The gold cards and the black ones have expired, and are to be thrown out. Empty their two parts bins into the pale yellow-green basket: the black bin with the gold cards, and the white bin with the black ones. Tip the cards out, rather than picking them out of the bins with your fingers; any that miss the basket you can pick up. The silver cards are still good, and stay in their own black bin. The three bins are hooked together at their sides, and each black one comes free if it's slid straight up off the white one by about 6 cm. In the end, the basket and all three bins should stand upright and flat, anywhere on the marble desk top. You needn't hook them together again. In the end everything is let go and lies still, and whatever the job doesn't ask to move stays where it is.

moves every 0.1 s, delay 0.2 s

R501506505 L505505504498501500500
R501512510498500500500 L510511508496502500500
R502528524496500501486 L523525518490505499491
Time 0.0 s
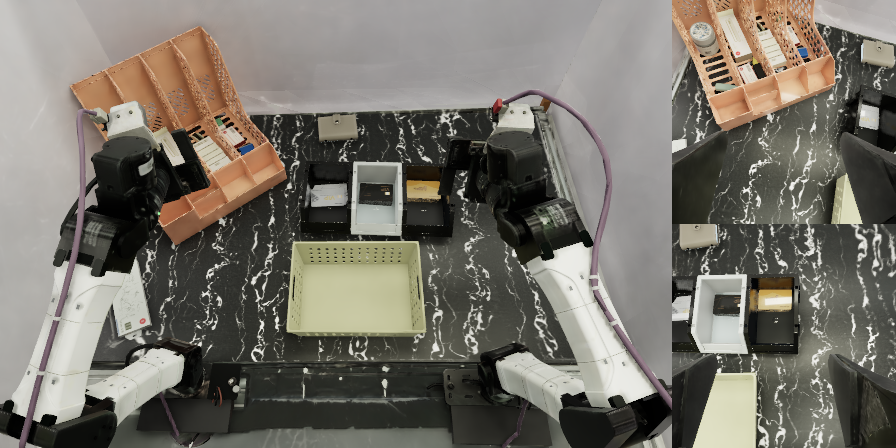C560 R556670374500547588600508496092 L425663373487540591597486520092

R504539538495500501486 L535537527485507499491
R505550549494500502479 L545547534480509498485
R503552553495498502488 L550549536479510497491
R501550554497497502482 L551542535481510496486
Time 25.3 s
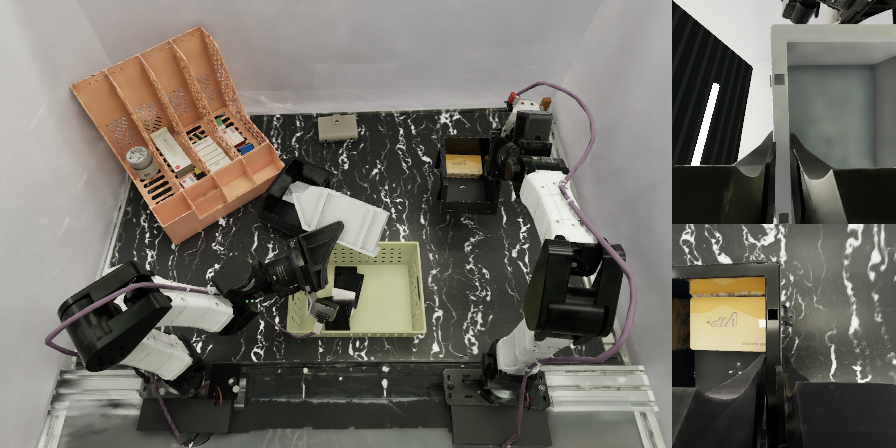C560 R578708407499565576599510493008 L498678351594472521513583554008

L504496493506504500493
L504498494504503501493
L505500495503503502493
L505501496503503502493
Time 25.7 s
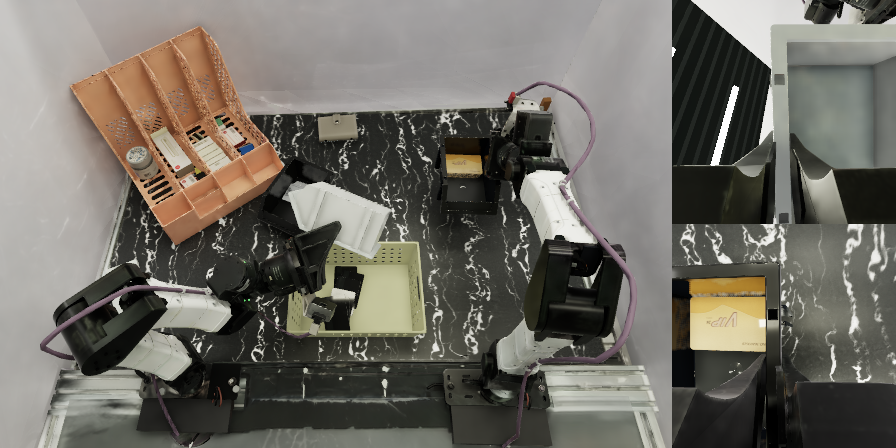C560 R578708407499565576599510493008 L497676349594470518515580558008

L505501496503503502493
L505502497502503502493
L504502499
L504502501
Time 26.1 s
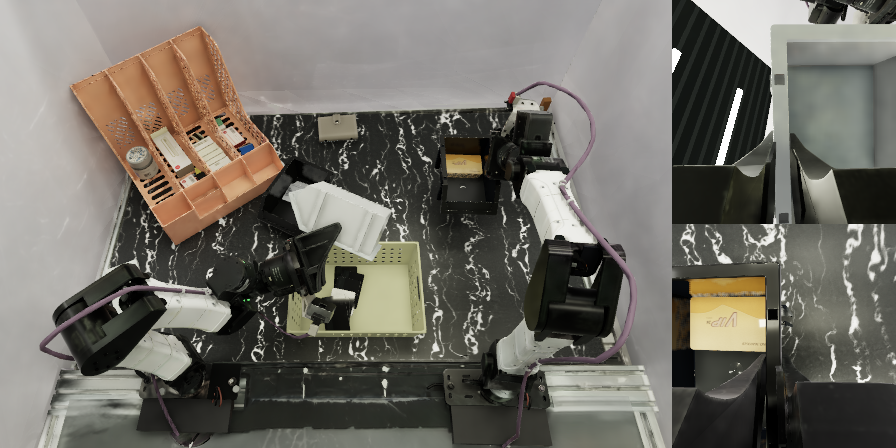C560 R578708407499565576599510493008 L498675348594470515516579559008

L503501502
L502501503
L501501502
L500501502
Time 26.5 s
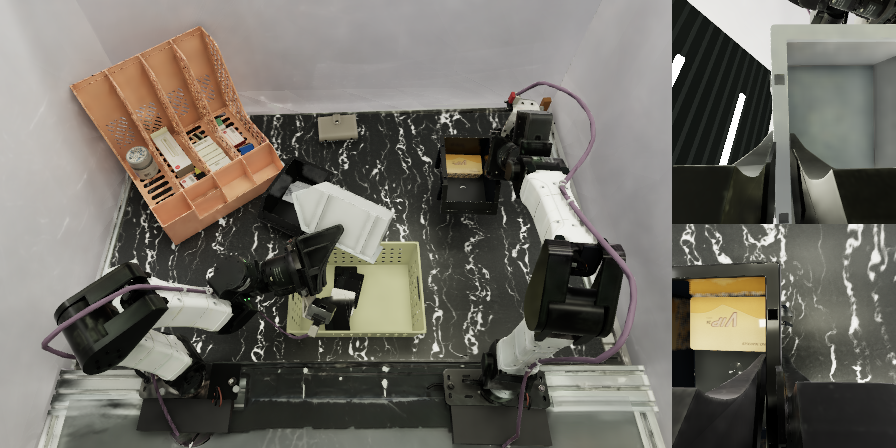C560 R578708407499565576599510493008 L498676348595470513516579560008

hold
hold
hold
hold
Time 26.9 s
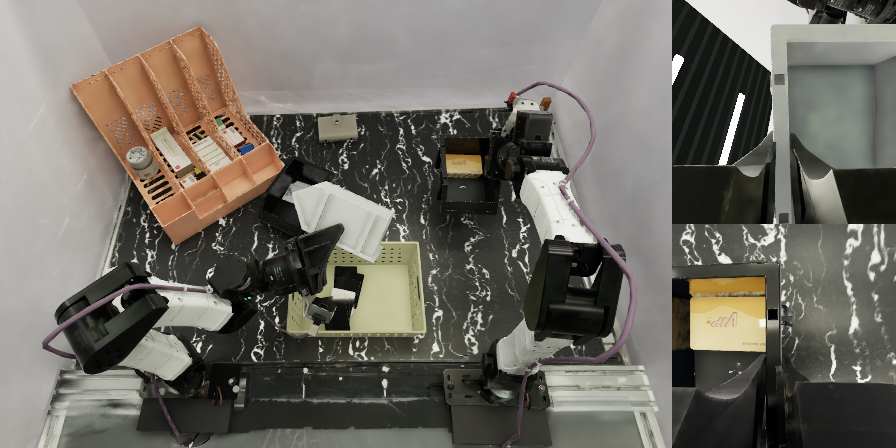C560 R578708407499565576599510493008 L499676348595471514516579559008

L498501501496498501493
L496502502492496502493
R493499496500496499493 L490505504483492505493
R486497492500493497493 L483507505475488507493
R468492483499484494493 L479517507466485509493
R454487476499476491493 L478531512460483513493
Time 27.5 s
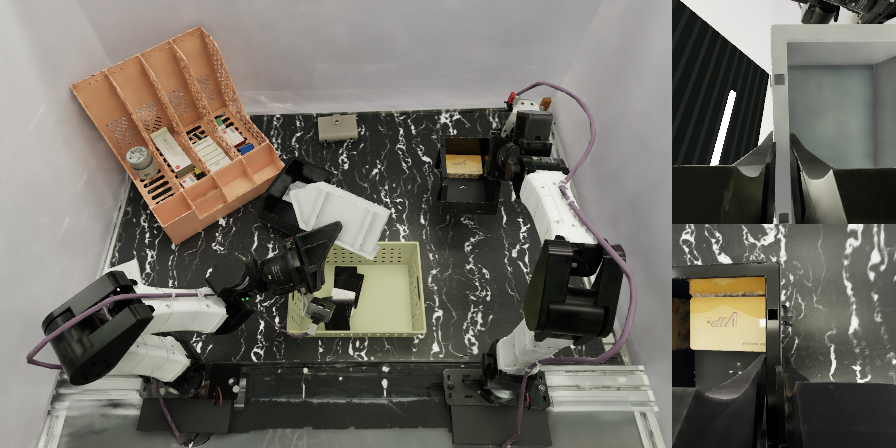C560 R578708406499565576599510494008 L497674349594473519512582556008

R440486469499470487493 L478547519454481515493
R437489465498467484493 L477552522452480516493
R441492463499467481493 L472551520452479514493
R446495465499468479493 L468548517453479512493
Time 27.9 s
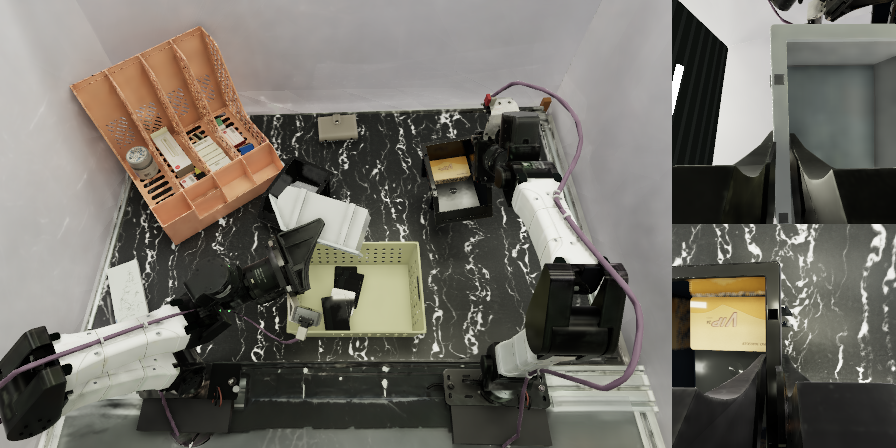C560 R563701400487562578598498518008 L489674350591489540501597526008

R451496466501470477493 L464546514454478509493
R455495468504472476493 L461545512455478506493
R459495470507473475493 L458541511456477503493
R462495472509474475493 L456536511457476501493
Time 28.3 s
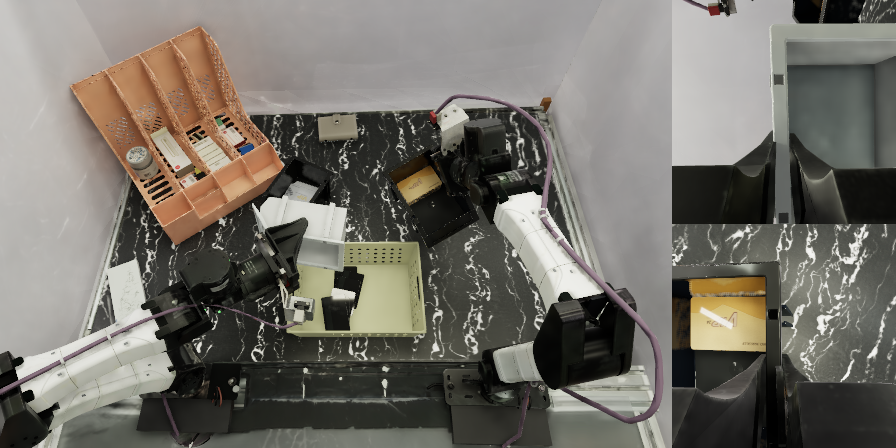C560 R547696391476562575588481544008 L481681354584512554492599491008

R465494475511475475493 L455528508458476498493
R467494477513476475493 L456523505459477495493
R468495479516476476493 L458523503459478492493
R469494482519477477493 L461527500459480491493
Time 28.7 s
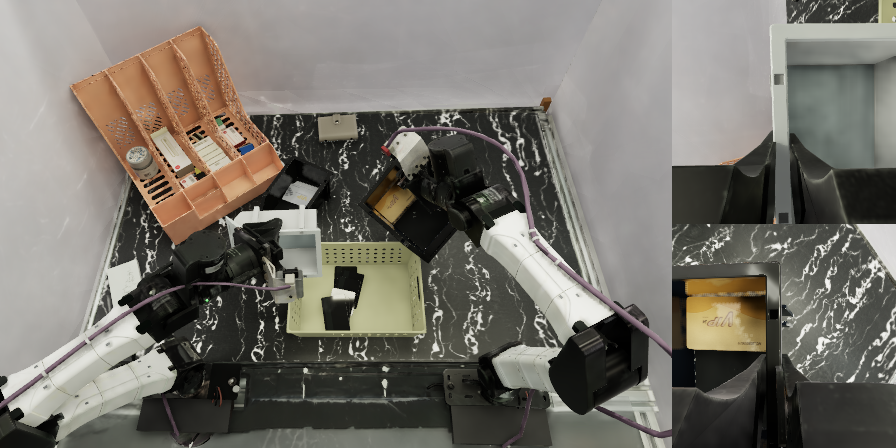C560 R532692381465558573563456564008 L466687360567535565501587451008

R469492486522477479493 L465530498459481488493
R469488490525477481493 L468529495460482485493
R469487492528478483493 L471527494463482482493
R469487493529478484493 L474526493465482480493
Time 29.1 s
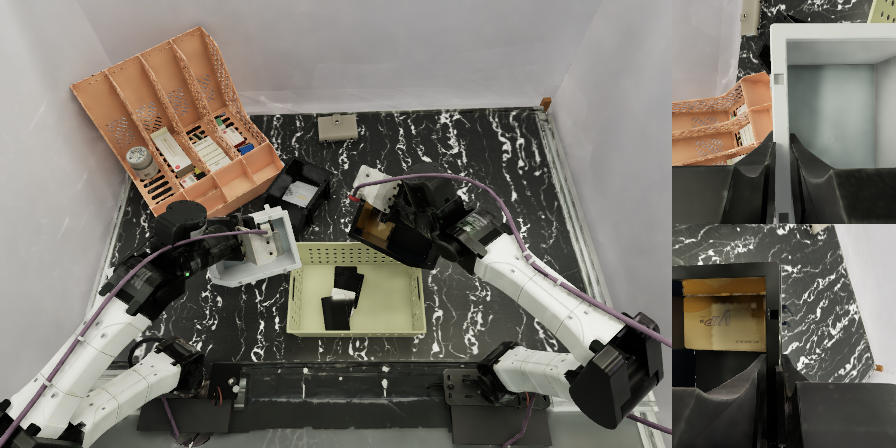C560 R523692373459555573538438569008 L452692363555551566521568430008

R469488494531479486493 L477526493467482477493
R470488495532479488493 L479525494469481475493
R472492496534480490493 L481525495471480473493
R473493496536480492493 L484524496474479472493
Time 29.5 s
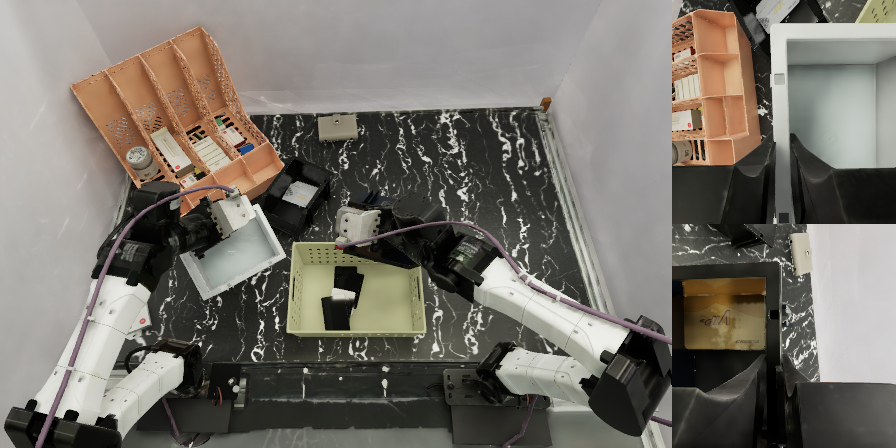C560 R515693368448545573512419558008 L439699365547563561548540422008

R473491495536480494493 L487527497478479472493
R472486493536479497493 L489532497480477472493
R473476490535478500493 L496542496485482475493
R474471486534478502493 L501554495487486479493
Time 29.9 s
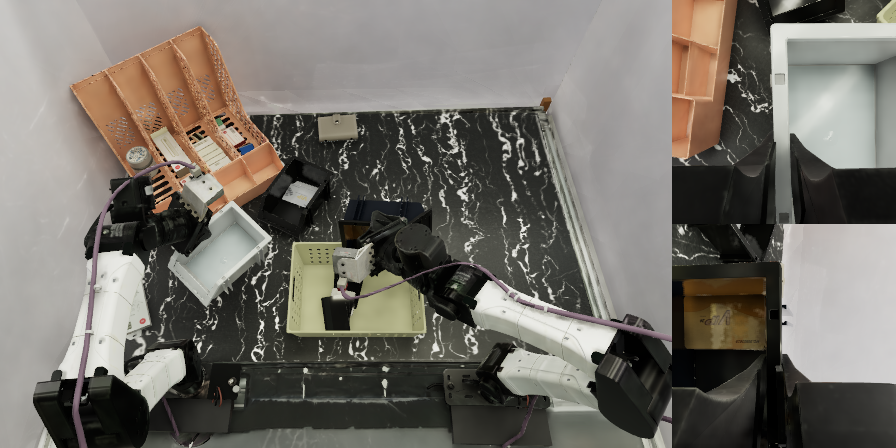C560 R511699365439532572493407535008 L429707367545568558573509433008

R477471484531480503493 L507561496492493484493
R480472483529482504493 L509562498496497489493
R483475483527483504493 L509554500500499492493
R485478483525484505493 L509544502502500493493
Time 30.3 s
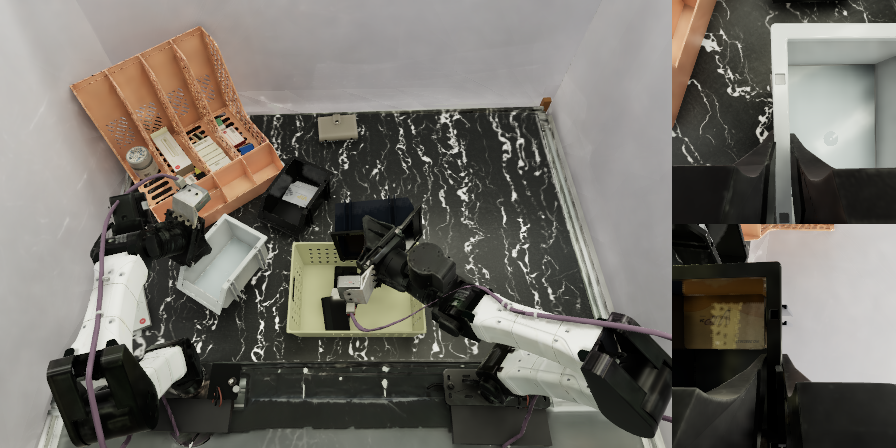C560 R507698362426516566487401509008 L426724365546569557583489446008

R487483482525485504493 L508529503504501494493
R490485483524486505493 L508519503504501495493
R493484482525487505493 L509511501503502495493
R495481481526487507493 L510507498501502494493
